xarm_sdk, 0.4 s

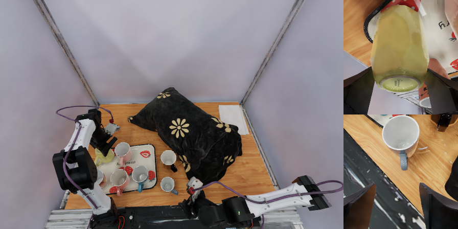R 56 -36 126, 54 68 -49, 73 -67 -13, 62. L 307 402 110, 0 1 -100, -55 -83 0, 72. Camera -66 33 891, 62 -3 -79, -4 -100 1
right.set_servo_cartesian([56.2, -36.2, 126.4, -165.0, -59.8, 34.4])
right.set_gripper_position(616)
left.set_servo_cartesian([306.9, 402.2, 109.6, -179.8, 0.2, -33.6])
left.set_gripper_position(716)

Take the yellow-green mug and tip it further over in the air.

right.set_servo_cartesian([130.2, -27.9, 218.5, -124.3, -56.0, -1.9])
right.set_gripper_position(799)
left.set_servo_cartesian([303.7, 400.0, 222.5, -178.9, -13.1, -33.2])
left.set_gripper_position(304)
